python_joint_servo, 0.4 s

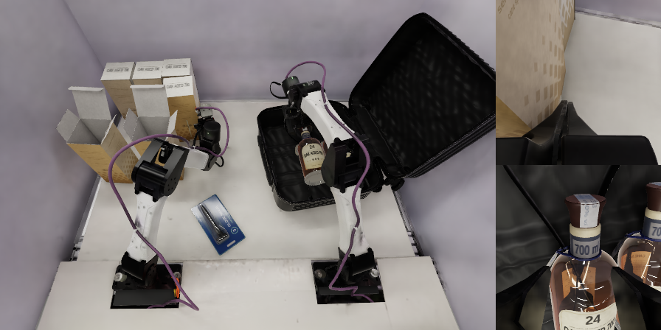R joints 16 138 134 -69 22 5, 497 -218 115, 38 -27 -89, 9 -94 33, 59. L joints -24 133 75 44 -39 -9, 567 169 54, 94 28 -19, 28 -96 0, 0. Camera -108 10 852, 52 -2 -85, -1 -100 1
right.servo_j([0.286, 2.405, 2.340, -1.200, 0.379, 0.079])
right.gripper.move(0.059)
left.servo_j([-0.423, 2.325, 1.307, 0.771, -0.689, -0.165])
left.gripper.move(0.000)

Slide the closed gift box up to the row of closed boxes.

right.gripper.move(0.060)
left.servo_j([-0.408, 2.315, 1.273, 0.802, -0.668, -0.150])
